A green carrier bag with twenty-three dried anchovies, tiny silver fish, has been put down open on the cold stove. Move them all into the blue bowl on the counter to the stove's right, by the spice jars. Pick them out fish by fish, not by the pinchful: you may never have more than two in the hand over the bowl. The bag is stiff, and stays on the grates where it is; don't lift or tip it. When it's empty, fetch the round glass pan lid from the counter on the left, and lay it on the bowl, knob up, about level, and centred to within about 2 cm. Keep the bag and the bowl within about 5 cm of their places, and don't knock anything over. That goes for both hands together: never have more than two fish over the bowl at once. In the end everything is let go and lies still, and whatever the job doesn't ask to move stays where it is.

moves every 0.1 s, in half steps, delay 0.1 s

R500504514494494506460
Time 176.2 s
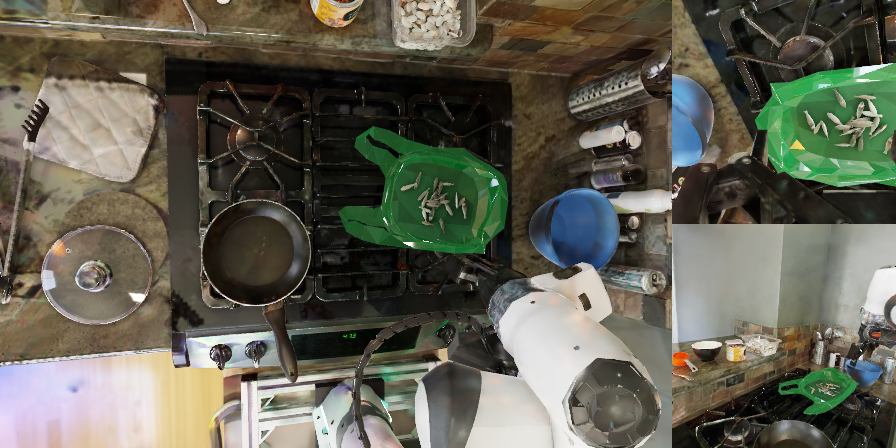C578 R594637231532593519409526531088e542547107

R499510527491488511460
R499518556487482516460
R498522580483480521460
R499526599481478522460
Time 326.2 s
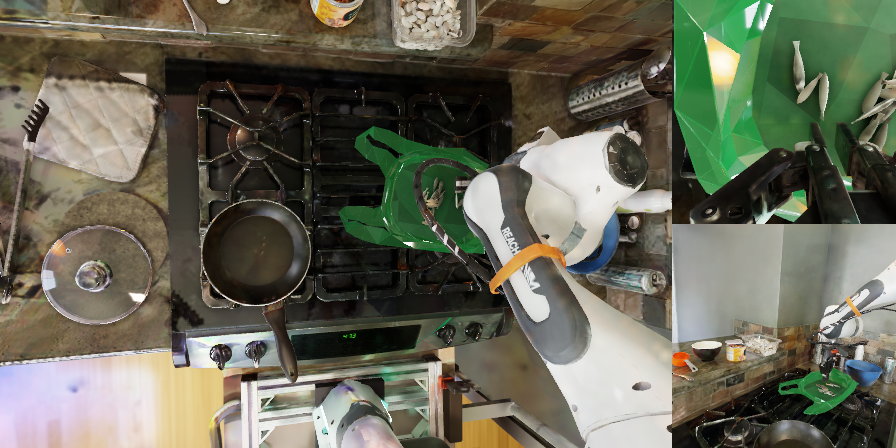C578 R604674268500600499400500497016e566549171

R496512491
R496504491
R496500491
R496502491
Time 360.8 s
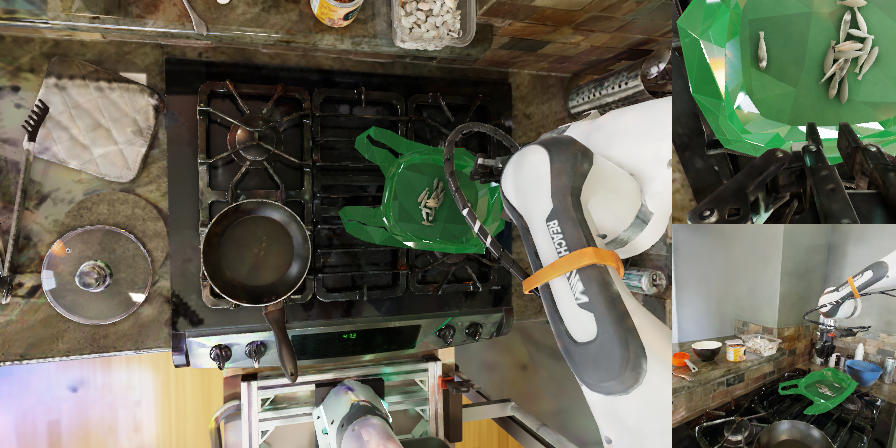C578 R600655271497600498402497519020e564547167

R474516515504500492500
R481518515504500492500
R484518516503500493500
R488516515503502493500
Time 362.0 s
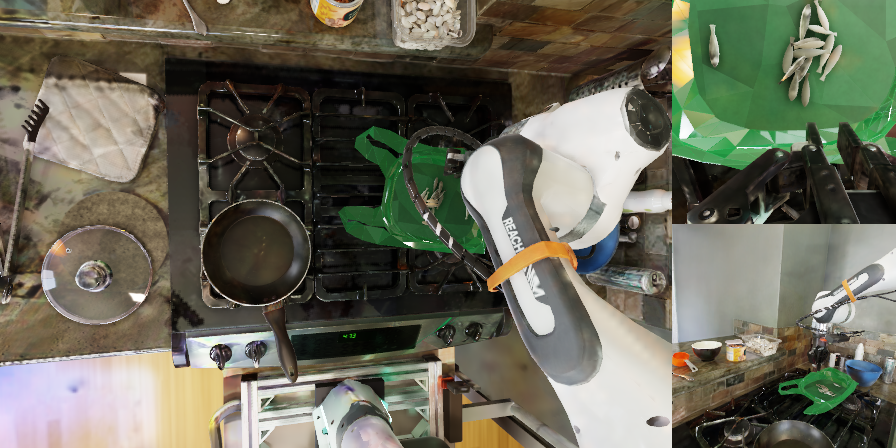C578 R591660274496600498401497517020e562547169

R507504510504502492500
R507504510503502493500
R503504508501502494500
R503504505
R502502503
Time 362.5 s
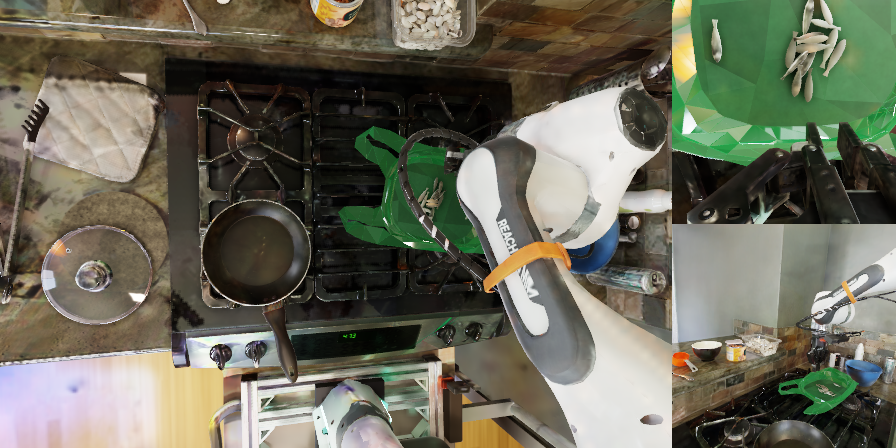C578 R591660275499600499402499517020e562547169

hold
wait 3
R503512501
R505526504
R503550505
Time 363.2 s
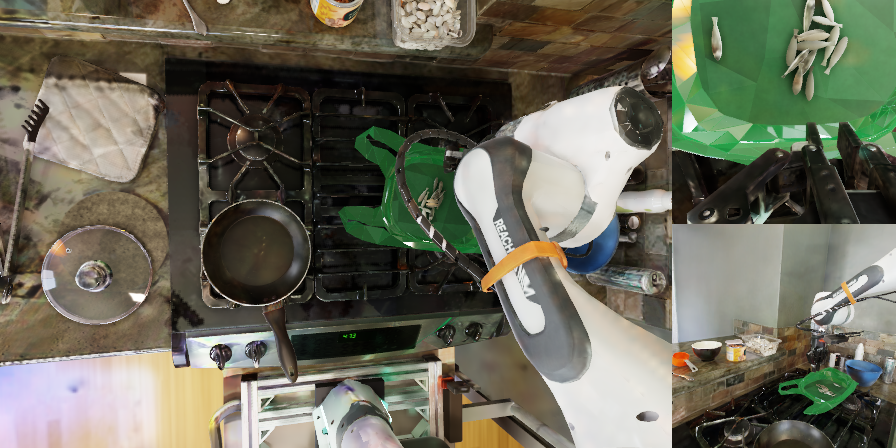C578 R591661275500600499402500518020e562548170

R502570503
R501558502
R501544502
R501528502
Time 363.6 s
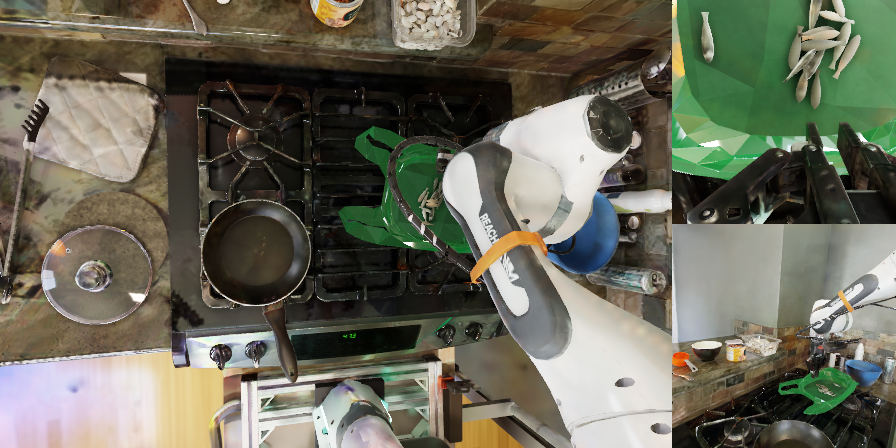C578 R592669276500600499402500518020e564550173

R501528502
R500534500
R499530498
R499522498
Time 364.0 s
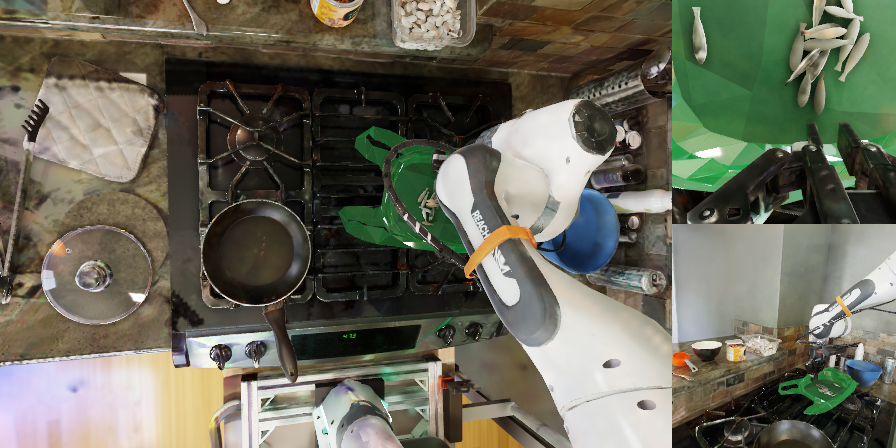C578 R592674276500600499402500518020e564551175

R500510500
hold
hold
R502502499
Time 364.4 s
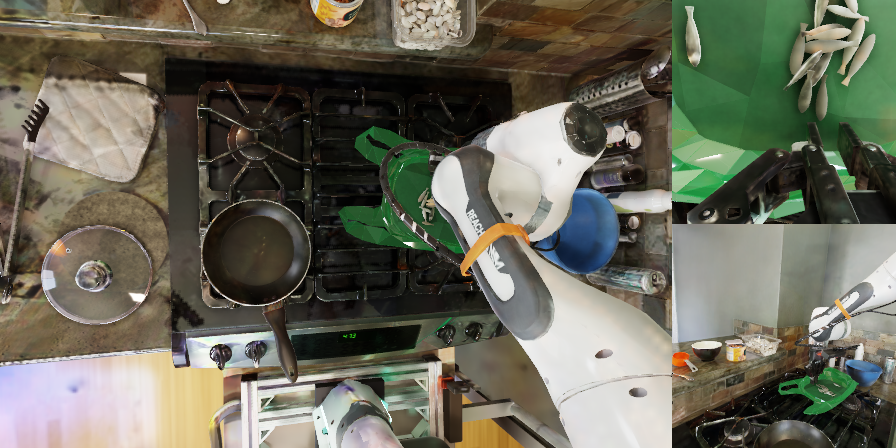C578 R592676276500600499402500518020e565551176

R502504499
R500508500
R499510498
R499510498
R499508498
R500506493
R498504487
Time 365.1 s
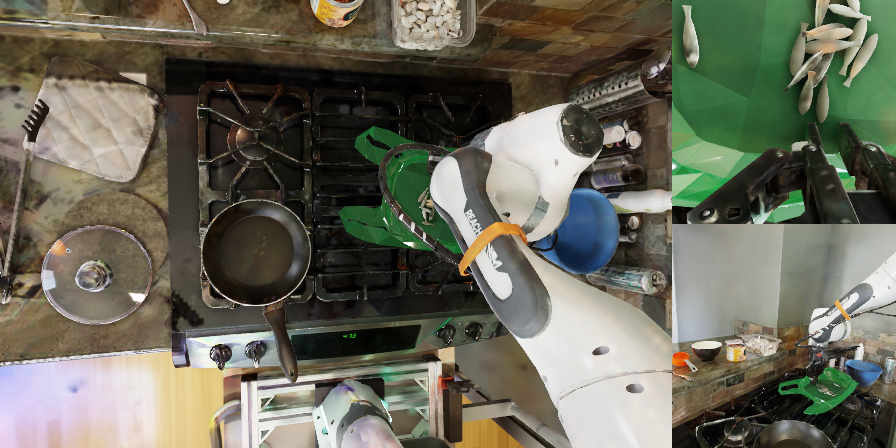C578 R592677276500600499402500518020e565552177

R498502487
R498500482
R497500478
R496500476
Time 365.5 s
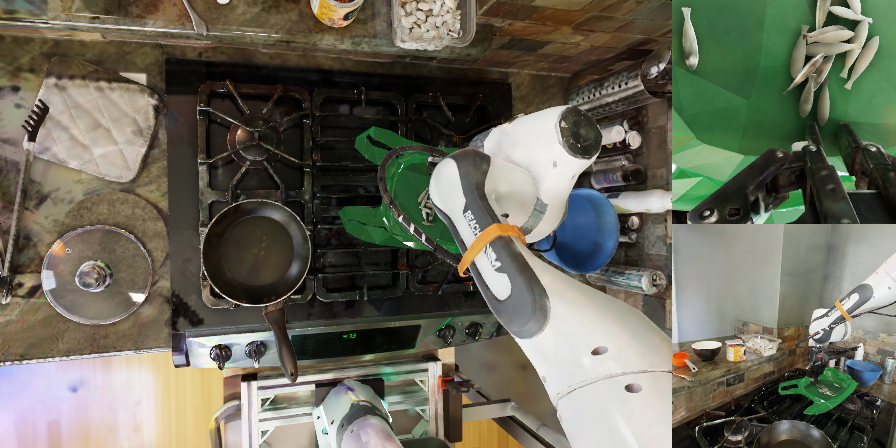C578 R592678276500600499402500518020e565552177

R496500472
R495500467
R494500470
R494500473
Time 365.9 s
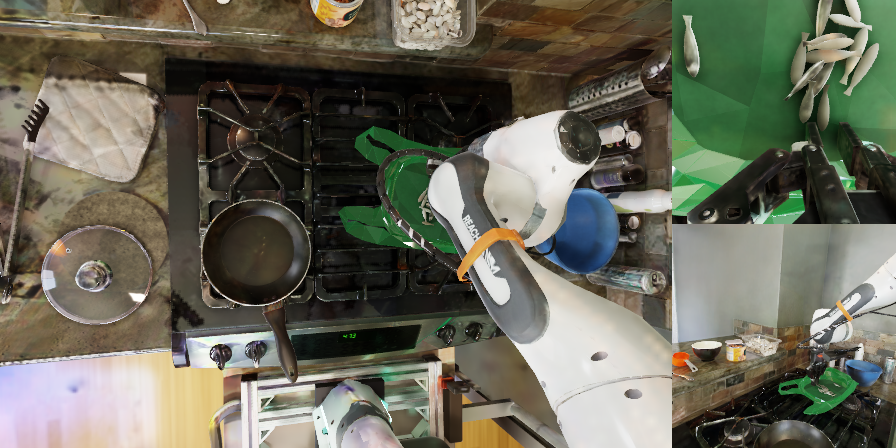C578 R591678274500600500402500518020e565551176

R494500477
R497500481
R496500483
R496500483
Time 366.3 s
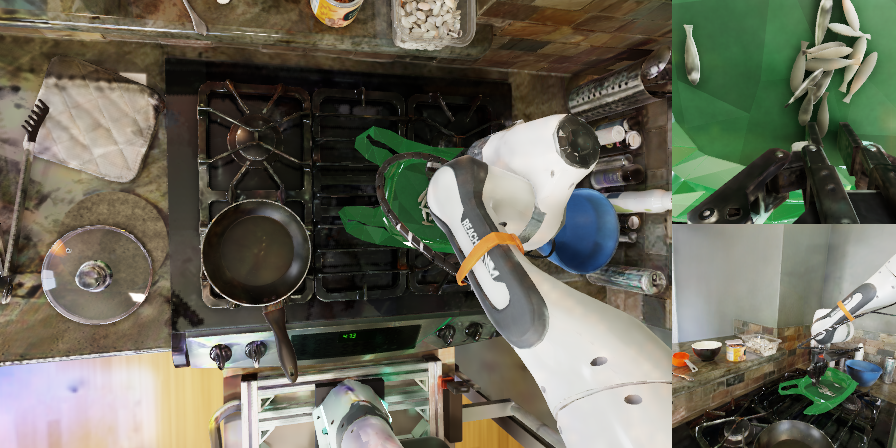C578 R591678273500600500402500518020e564551175

R497500485
R498500487
R498500489
R500500493
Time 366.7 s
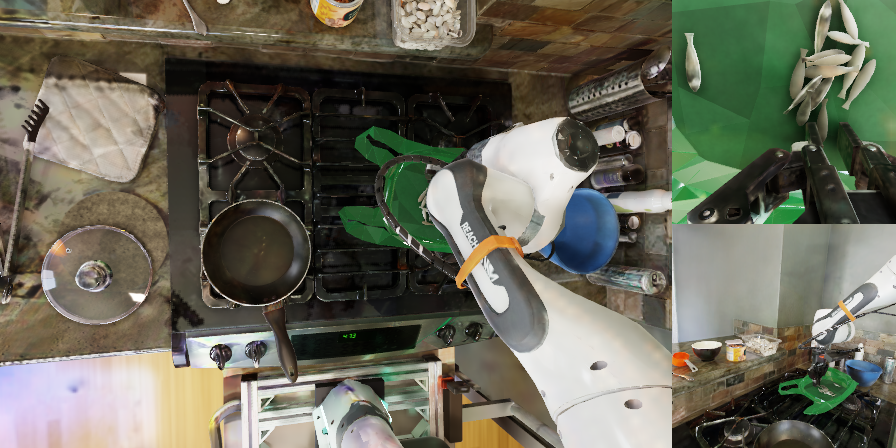C578 R591678272500600499402500518020e564550174

hold
hold
hold
hold
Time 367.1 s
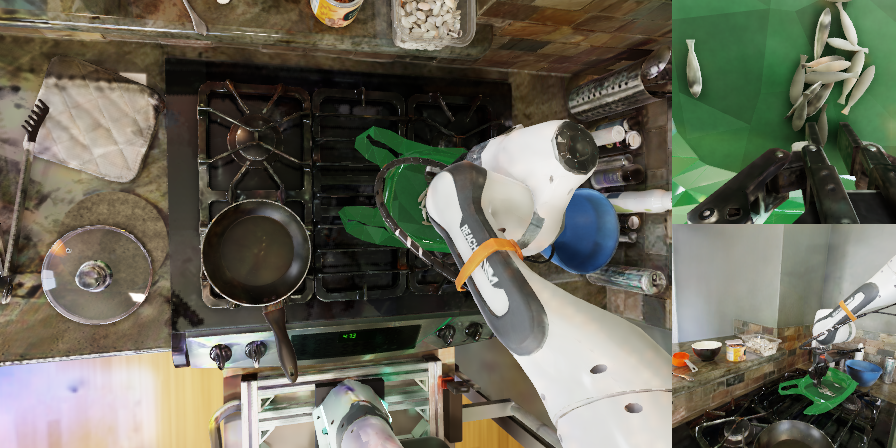C578 R591678271500600499402500518020e564550174

hold
R500500500500500500480
R500500500500500500480
R500500500500500500483
R501500502500500500492
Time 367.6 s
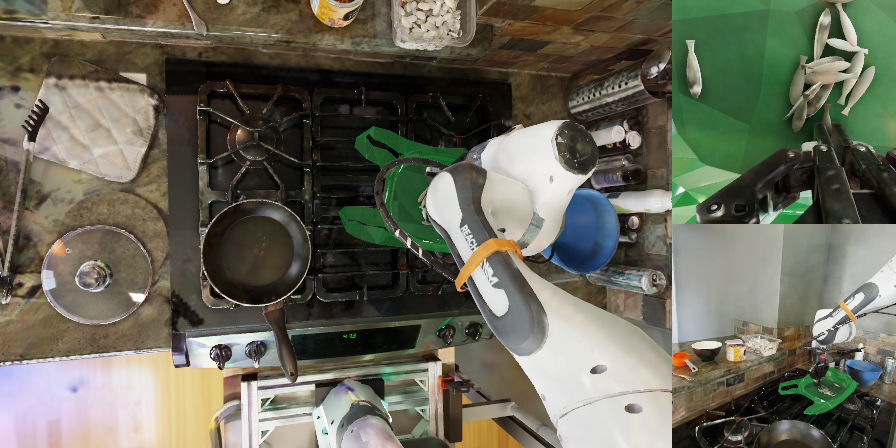C578 R591678271500600499402500518007e564550174

R501500502500500500493
R501500502500500500493
R501500502500498500494
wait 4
R501490502
R501480502
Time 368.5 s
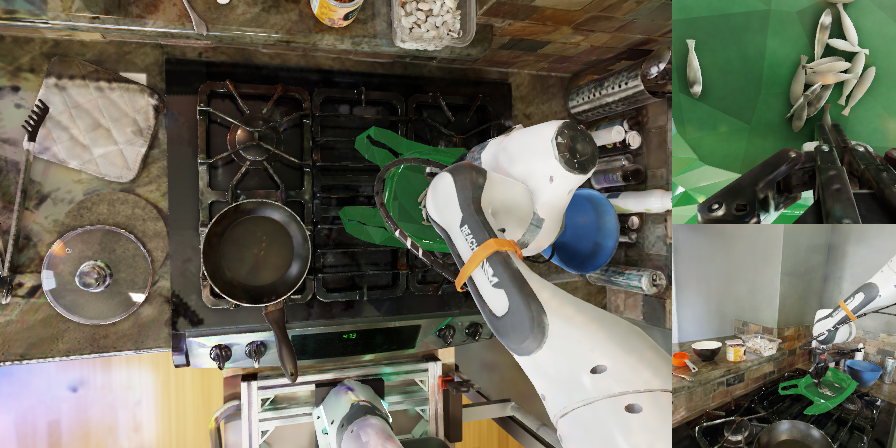C578 R591678271500600499402500517006e564550173

R501456502
R499434503
R507404500
R513384498
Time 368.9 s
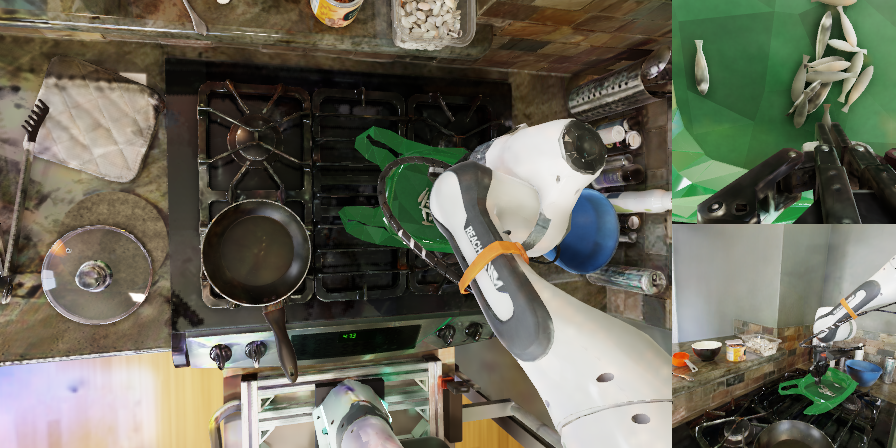C578 R591674271500600499401500517006e563549172

R533380492
R547386488
R537420490
R519454497
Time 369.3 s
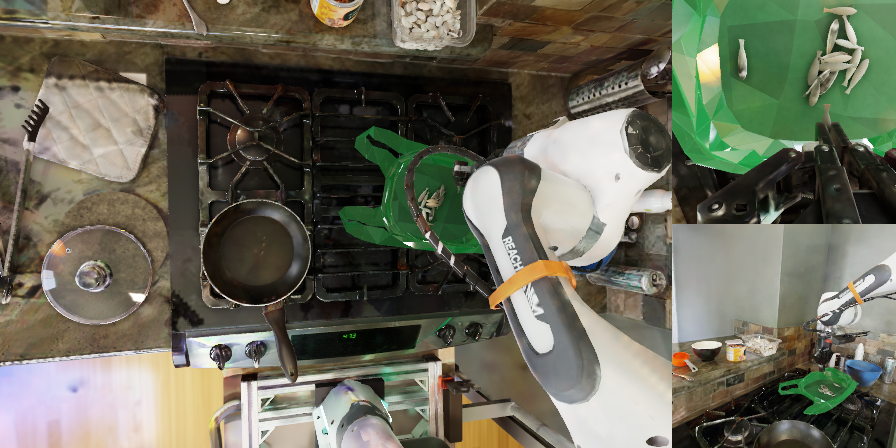C578 R597659269501600499401501517006e562546165

R501480502
R492492506
R491492508
R491492508
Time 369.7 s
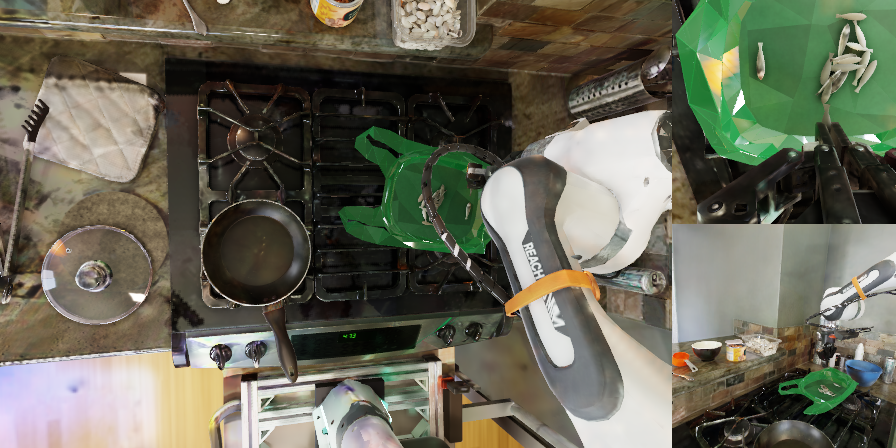C578 R599655268501600499401502517006e562545163

R491492508
R492492510
R494496509
R496500505
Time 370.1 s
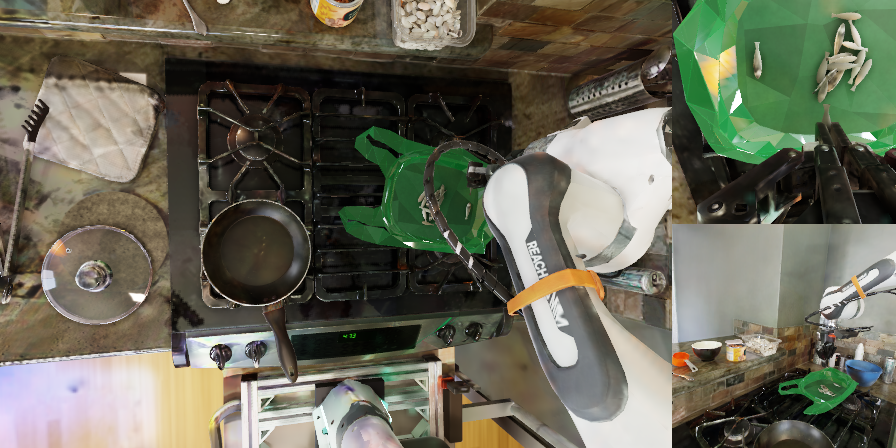C578 R598654269500600499401500517006e562545163

R498502504
R501504502
R501504502
hold
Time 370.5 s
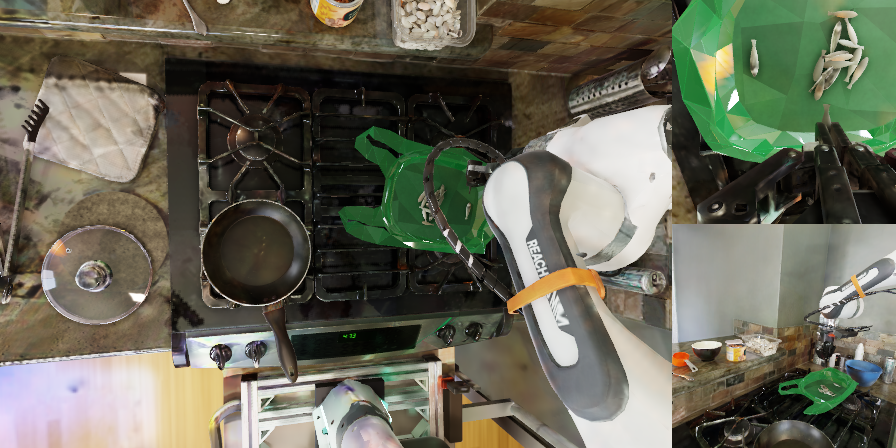C578 R598654269500600499401500517006e562545163

hold
hold
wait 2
R514498496500494500494
R529496493500488500494
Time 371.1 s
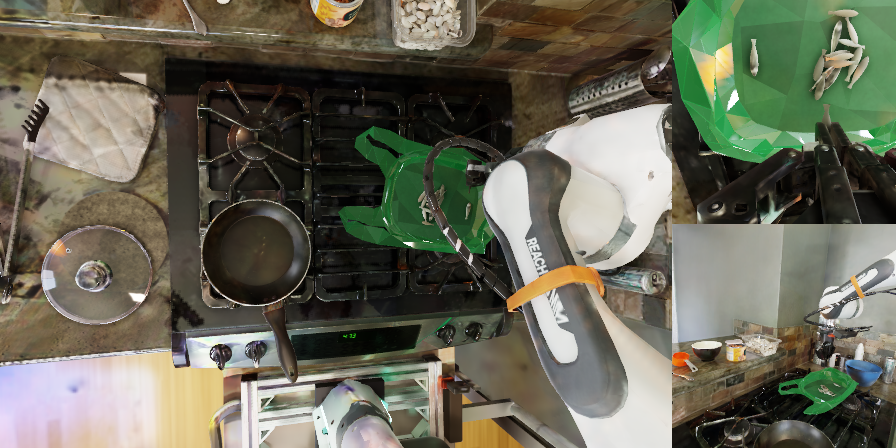C578 R598654269500600499401500517006e562545164

R557494484500484500494
R578492477500480500494
R594494471500480500494
R598494470501478502494
